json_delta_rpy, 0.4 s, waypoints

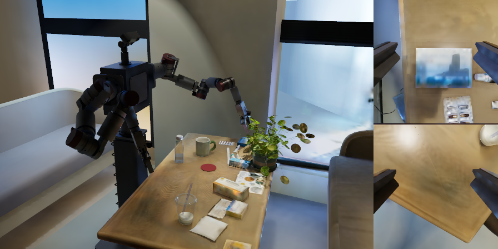R 317 -470 164, 31 0 -95, 60 -77 20, 82. L 635 374 93, 41 -3 -91, -5 -100 1, 83. Camera 936 -1680 880, -32 88 -34, 94 34 0

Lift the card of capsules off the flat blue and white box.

{"left": {"position": {"x": 3.1, "y": -0.9, "z": -6.0}, "rotation": {"roll": 0.3, "pitch": -0.3, "yaw": -0.5}, "grip": 0.52}}
